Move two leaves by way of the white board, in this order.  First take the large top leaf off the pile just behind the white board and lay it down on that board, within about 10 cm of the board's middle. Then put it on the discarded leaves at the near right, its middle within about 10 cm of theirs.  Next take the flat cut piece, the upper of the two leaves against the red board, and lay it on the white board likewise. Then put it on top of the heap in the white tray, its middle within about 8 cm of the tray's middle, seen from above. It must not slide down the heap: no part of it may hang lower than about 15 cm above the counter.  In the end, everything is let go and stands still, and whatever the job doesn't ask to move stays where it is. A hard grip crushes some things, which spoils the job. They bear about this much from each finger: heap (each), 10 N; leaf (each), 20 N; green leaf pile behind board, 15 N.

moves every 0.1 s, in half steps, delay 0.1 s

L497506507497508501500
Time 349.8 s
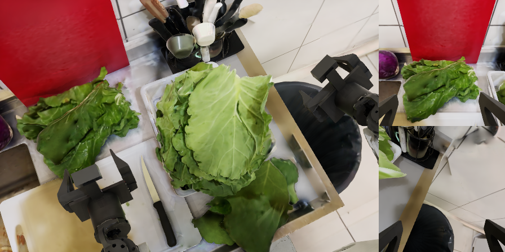C571 R568695346466562571567463564089e633687212 L452692298461534585591502541090e520684155

R501496503 L494512513492516503500
R501496503 L484522522484526506500
L478524530483532508500
L475526533483536508500
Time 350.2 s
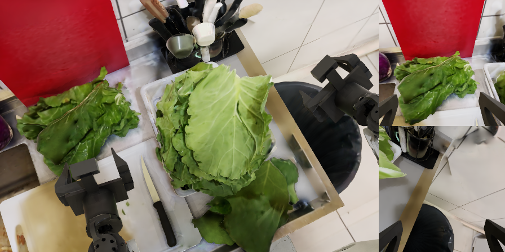C571 R568695346466562571567463564089e633687212 L451696303474541588596506526090e508685156

L475528533481536509500
L476528531481536509500
L473526532481536509500
L477528534481538509500
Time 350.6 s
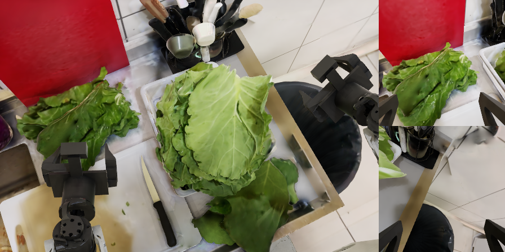C571 R568695346466562571567463564089e633687212 L446701309494551586599512500090e484684160

L472528534481536509500
L471526533481536509500
L469524532483536510500
L469524532483536510500
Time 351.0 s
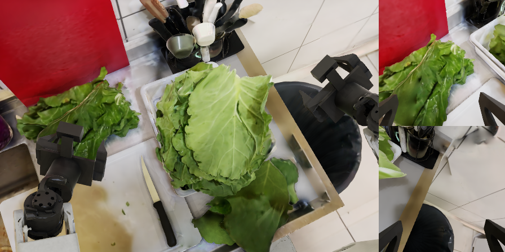C571 R568695346466562571567463564089e633687212 L443707316514562578595514472090e462678168

L467524532483536510500
L467522532483532510500
L470510520490520509500
L474510519491520507500
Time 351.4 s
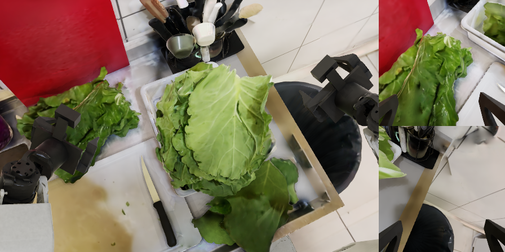C571 R568695346466562571567463564089e633687212 L439712322526570566586514451090e447672179

L487516510491516505500
L485522515489520506500
L482510512494516504500
L480512517489518504500
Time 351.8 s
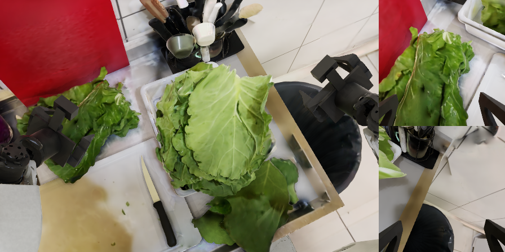C571 R568695346466562571567463564089e633687212 L438715325533575557578512439090e441669187

L479510513491514505500
L483520519489520506500
L487514516492516503500
L485520520489520504500
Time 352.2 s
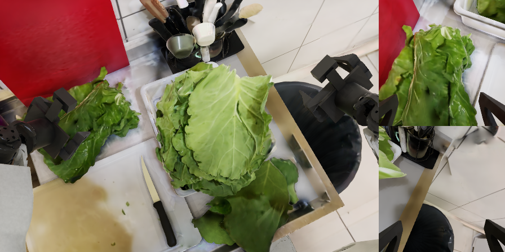C571 R568695346466562571567463564089e633687212 L435718328538579548570509429090e437666196

L485514515493516506500
L493528521494514504500
L506532522495514502500
L508542517492512503500
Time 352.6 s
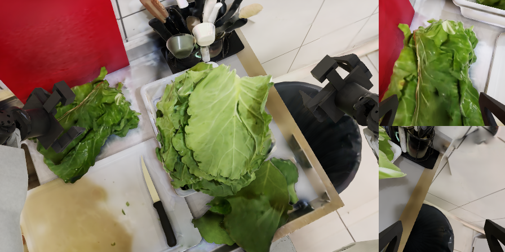C571 R568695346466562571567463564089e633687212 L433722332540582540562508422090e436665204

L509526515496508500500
L508520508
L507520503
L509522499
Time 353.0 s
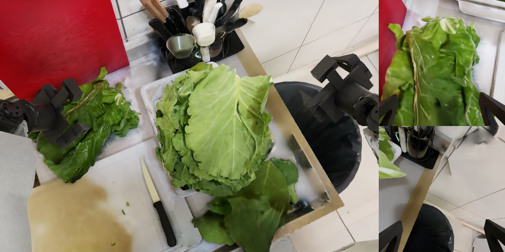C571 R568695346466562571567463564089e633687212 L435726335541583537559506420090e437666210

L508522501
L511522500
L511520500
L511520500
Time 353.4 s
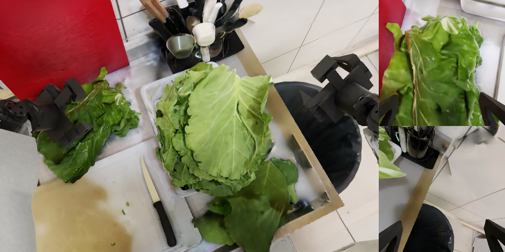C571 R568695346466562571567463564089e633687212 L436728336541583537559506420090e438667211

L507516499
L504512495
L502508494
L501508494
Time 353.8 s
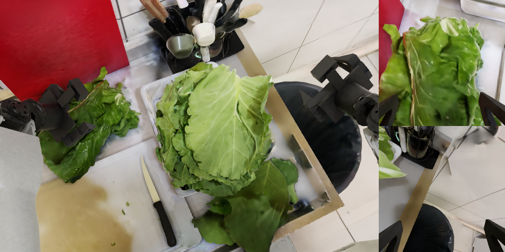C571 R568695346466562571567463564089e633687212 L437730337541583537559506420090e439667212

L501508494
L502508494
L502506494
L500504496
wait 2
L503506499
L506512501501500503500
L506512501
L509514499
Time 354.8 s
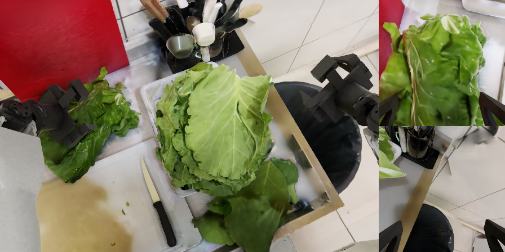C571 R568695346466562571567463564089e633687212 L436731337540584538559508420090e439667212

L511514500502502501500
L508514501
L508514501
L509514504
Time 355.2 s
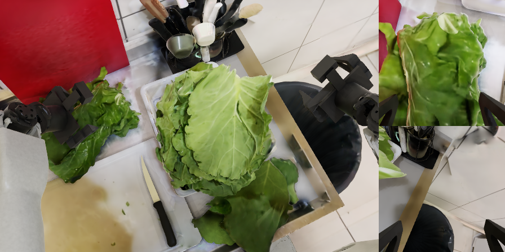C571 R568695346466562571567463564089e633687212 L438734337540584538558509419090e440668212

L508512506
L508512506
L508512506
L507510505
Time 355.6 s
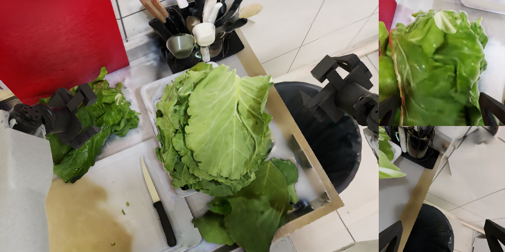C571 R568695346466562571567463564089e633687212 L439737337540584538558508419090e442669213

L507510505
L507510509
L506508507
L505502504500500500495
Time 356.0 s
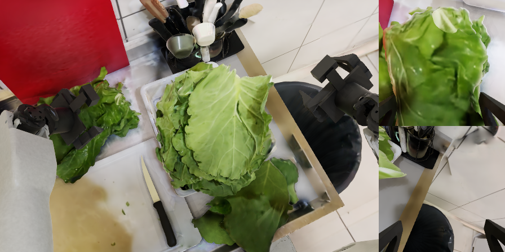C571 R568695346466562571567463564089e633687212 L440739338540584538558508419090e443670214

L501500503500500500495
L499498502502500501495
L501498503500498500495
L502500501500500500495
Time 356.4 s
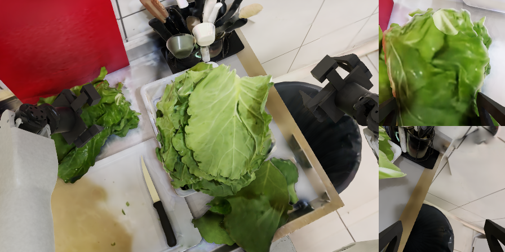C571 R568695346466562571567463564089e633687212 L440739338540584538559509419082e443670214

L500500500500500500495
L502498501500500500495
L500500500500500500495
L500500500500500500507
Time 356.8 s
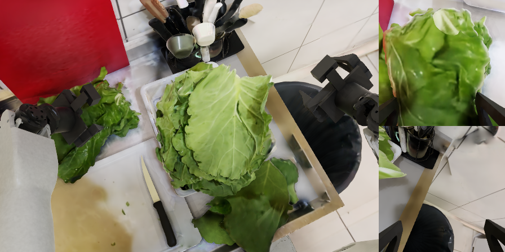C571 R568695346466562571567463564089e633687212 L440739338539584538559509419081e443670214

hold
hold
hold
L499484497
L497470492
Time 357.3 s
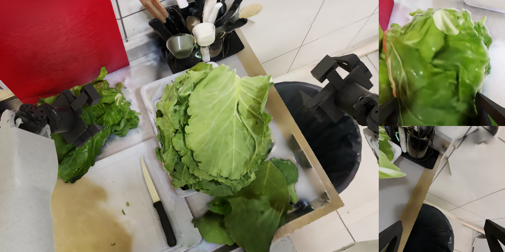C571 R568695346466562571567463564089e633687212 L440739338539584538559508419081e442669213

L498446473
L488432456499500502500
L492454433497504503500
L499482421494506504500
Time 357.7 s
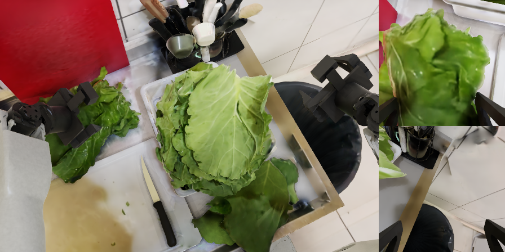C571 R568695346466562571567463564089e633687212 L440727333539584538557510419081e438667206

L508496421493506501500
L513504419493506501500
L510504420493506501500
L509502419493506501500
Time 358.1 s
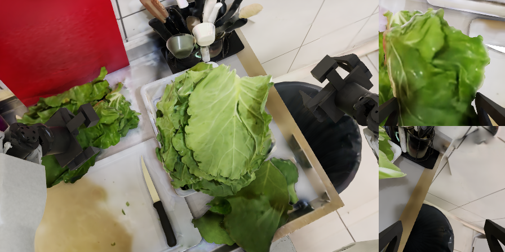C571 R568695346466562571567463564089e633687212 L443727317540586532553507416081e435664194

L500502448495504502500
L505502448495504502500
L511500439497506503500
L512500422495508502500
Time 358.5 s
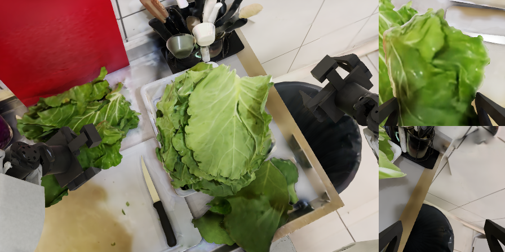C571 R568695346466562571567463564089e633687212 L445726307539588528550506414081e432661185

L503506442493504501500
L503512447495504502500
L510514441497504503500
L514516426495506502500
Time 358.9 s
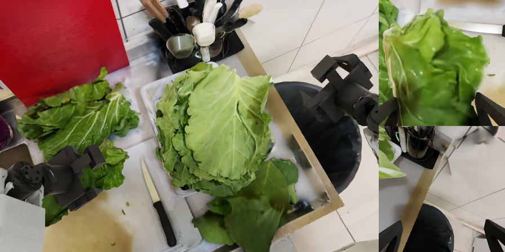C571 R568695346466562571567463564089e633687212 L446728296538589525548504412081e430657177

L507516444493504501500
L507528457496504500500
L510540461
L512548453497504501500
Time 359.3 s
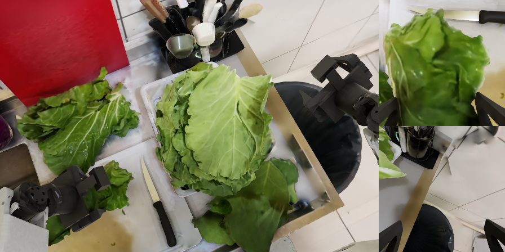C571 R568695346466562571567463564089e633687212 L448733287538590522545503411081e430655170

L512540457495504502500
L507534473
L503532484
L498530490
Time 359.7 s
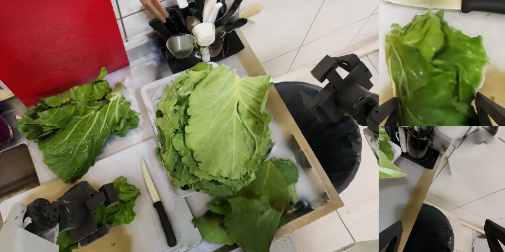C571 R568695346466562571567463564089e633687212 L450741280538591519543501410081e431655167

L505526489
L507522490
L507520490
L503516493
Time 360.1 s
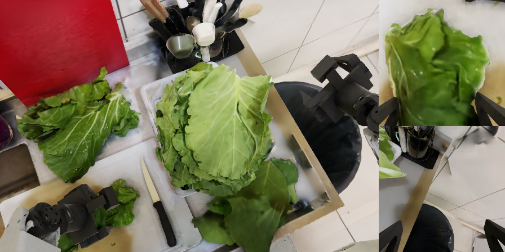C571 R568695346466562571567463564089e633687212 L450745279538591519543501410081e432656167

L502514494498502499500
L503516493
L503516493
L502508496
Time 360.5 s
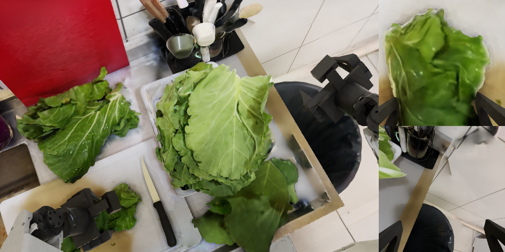C571 R568695346466562571567463564089e633687212 L451748277538591518542500409081e433657167

hold
hold
hold
L498502499500498500514
L500502500500498500509
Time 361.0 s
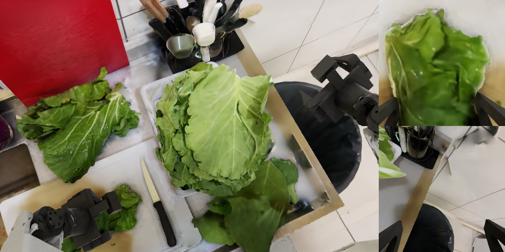C571 R568695346466562571567463564089e633687212 L451748277538591518542500409083e433657167

L499502502500500500506
hold
hold
hold
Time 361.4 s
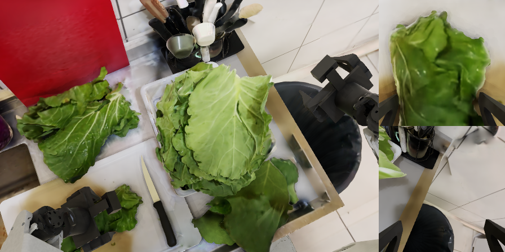C571 R568695346466562571567463564089e633687212 L451748277538590518542500409088e433657167

L495486496
L488472493
L475448487
L463426484
L475454492
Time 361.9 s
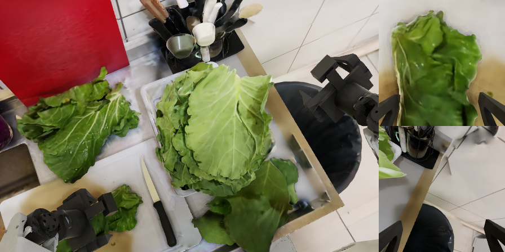C571 R568695346466562571567463564089e633687212 L448741275539590518543500410089e431654165

L493492495
L513512499
L516516498
L507512503
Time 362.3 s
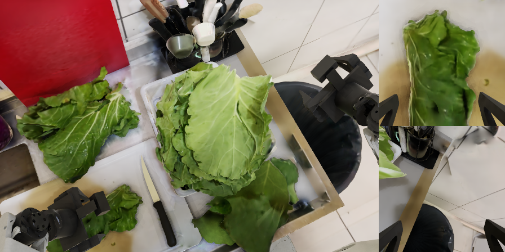C571 R568695346466562571567463564089e633687212 L447741275538591518543500410089e430651164

L505508504
L503502503
L501496503
L498494504
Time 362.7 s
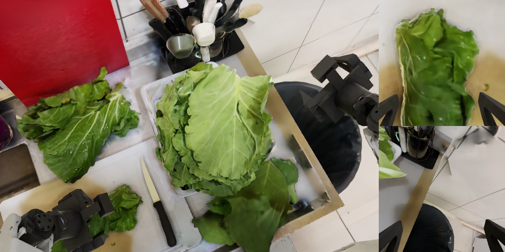C571 R568695346466562571567463564089e633687212 L448743275538591518543499410089e431653165

L498494504
L499494502
L499494502
L499496502
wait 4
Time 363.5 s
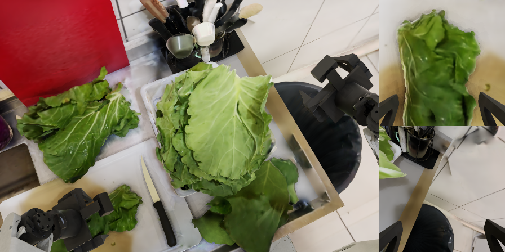C571 R568695346466562571567463564089e633687212 L448742276538591518543500410089e431653165

L506502502
L510502507500502500500
L508502508
L509508508
L508512506500502500500
L507512503
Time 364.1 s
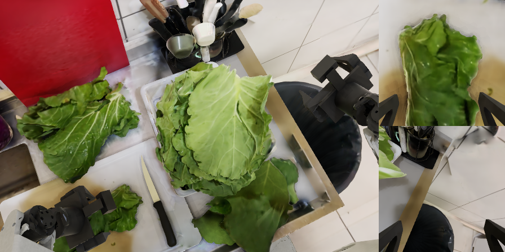C571 R568695346466562571567463564089e633687212 L449743277538591518541500409089e431654166

L507512503
L505514504
L505512504
L507512503
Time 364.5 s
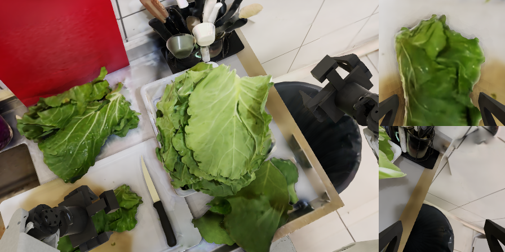C571 R568695346466562571567463564089e633687212 L451745277539591517541500409089e432656167

L506514502
L504510502
L504506502500500500495
L501502503502500501495
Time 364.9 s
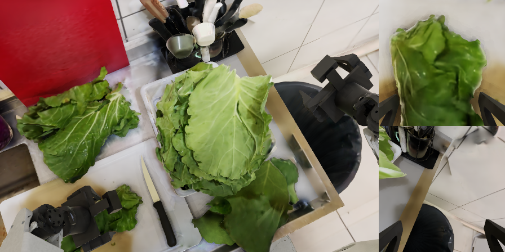C571 R568695346466562571567463564089e633687212 L451747278539591517541500409087e433657167

L499502502501500503495
L500502500499500502495
L501502498500500500495
L502500501500500500495
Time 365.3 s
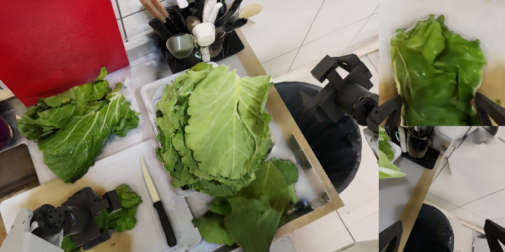C571 R568695346466562571567463564089e633687212 L451747278538591517541501409080e433657167

L502500501500500500495
L500500500500500500495
L500500500500500500507
hold
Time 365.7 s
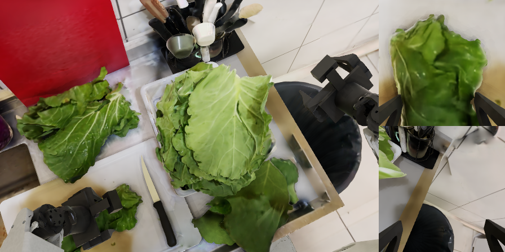C571 R568695346466562571567463564089e633687212 L451747278538591517541501409079e433657167

hold
hold
L503484497
L507468494
L524448484502500501500
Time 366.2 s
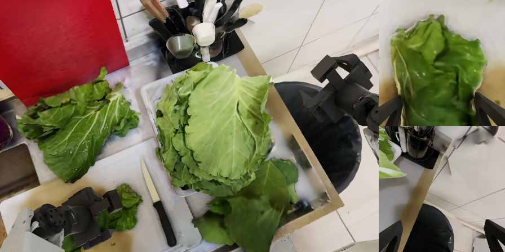C571 R568695346466562571567463564089e633687212 L453745278538591518541501409079e432655166

L534436471503500503500
L551456461505504504500
L563480455507504505500
L567490455507504503500
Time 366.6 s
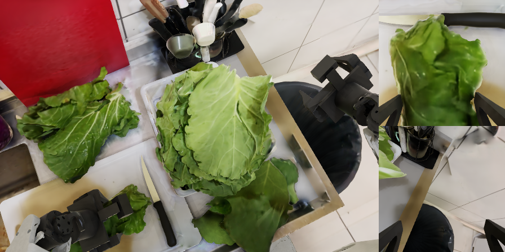C571 R568695346466562571567463564089e633687212 L460735274535591523540507409079e431650159

L569496451507504505500
L566494457507504505500
L566496458507504505500
L540498472
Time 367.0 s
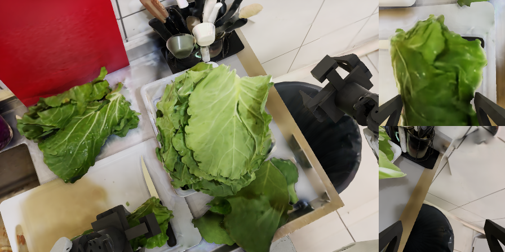C571 R568695346466562571567463564089e633687212 L474734266532591527538514409079e432647153

L545498476503502503500
L556496481507502505500
L571492482509502504500
L555494484
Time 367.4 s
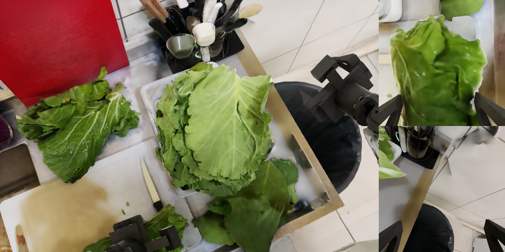C571 R568695346466562571567463564089e633687212 L483734263529591531536519409079e434648149

L554498491502500501500
L558496503505500504500
L572494509507502503500
L558490507
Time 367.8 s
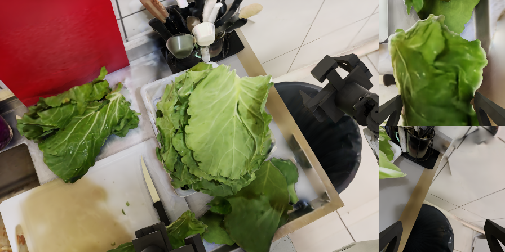C571 R568695346466562571567463564089e633687212 L496734260528591531535521409079e439652148

L548494514
L551496524
L566494533
L552496520503500497500
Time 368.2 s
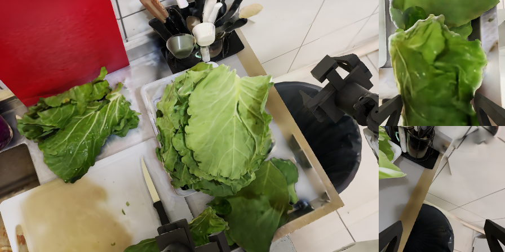C571 R568695346466562571567463564089e633687212 L507734263528591532534521409079e444659150

L545494526
L548498531
L566496539
L549494528
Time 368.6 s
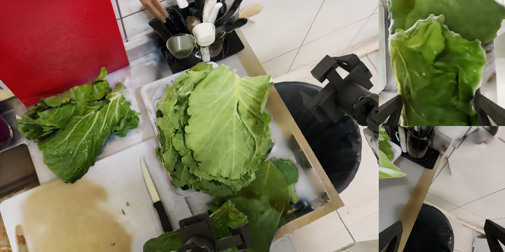C571 R568695346466562571567463564089e633687212 L518734267528590533534522409079e451667154

L542496529e542538518
L548500531e551542524
L569500538
L552496526
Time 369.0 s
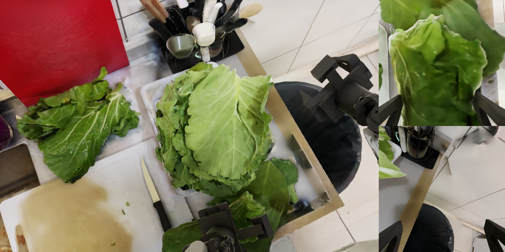C571 R568695346466562571567463564089e633687212 L528734272528590532534522409079e460674159

L543498527
L546504530e558536523
L559504536e574542525
L554498525
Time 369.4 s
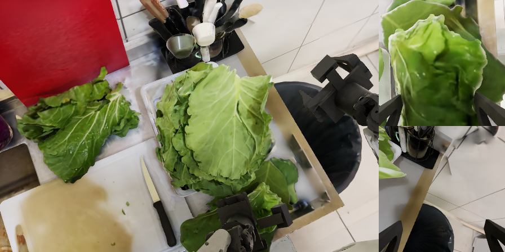C571 R568695346466562571567463564089e633687212 L537734279527590534535524409079e468680164

L540512513
L520524513
L515526515e549516502
L516516518e548516501
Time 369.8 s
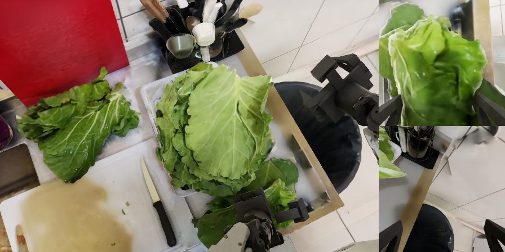C571 R568695346466562571567463564089e633687212 L543738280528590533534523409079e476684166

Re500500500 L516506509e515506506
L520508498
Re500500500 L501508503e489500511
L493508510
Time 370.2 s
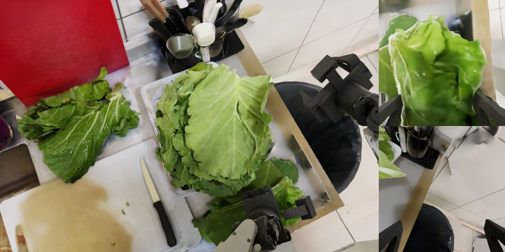C571 R568695346466562571567463564089e633687212 L547739281530590533534522409079e480686168

Re500500500 L497504507e491500511
L503508503
Re500500500 L503506499e494500508
L501508503
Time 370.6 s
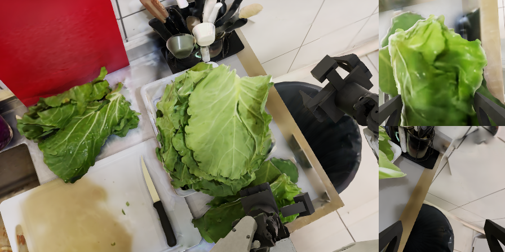C571 R568695346466562571567463564089e633687212 L547740283529590533535523409079e479686169

Re500500500 L501504503e493500510
L502508505
Re500500500 L503506503e493500510
L502508505
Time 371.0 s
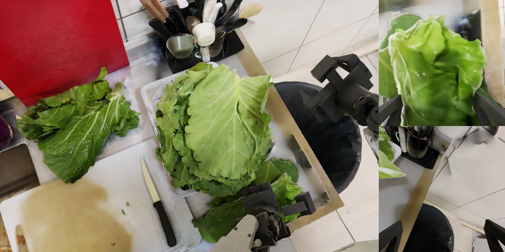C571 R568695346466562571567463564089e633687212 L548741283529590534535523409079e479686171

L501504503
hold
Le508502497
Le508502497
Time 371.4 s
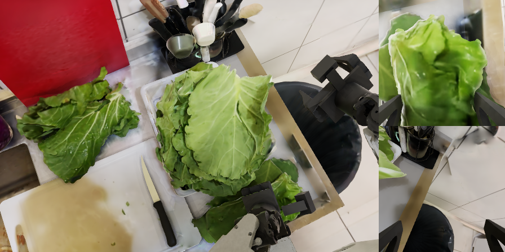C571 R568695346466562571567463564089e633687212 L548741283529590533534523409079e478686171

hold
hold
hold
L501500498500500500514
